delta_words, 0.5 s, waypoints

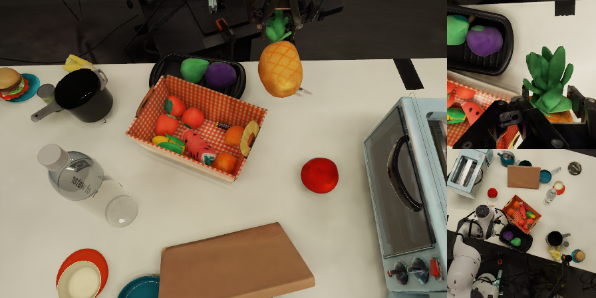R 100 409 461, 1 100 0, 100 -1 -3, 51. Camera 631, -1 89 45, 100 2 0

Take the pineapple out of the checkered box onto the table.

R right 42 down 69 away 2 ccw 4 tipleft 1 close 40
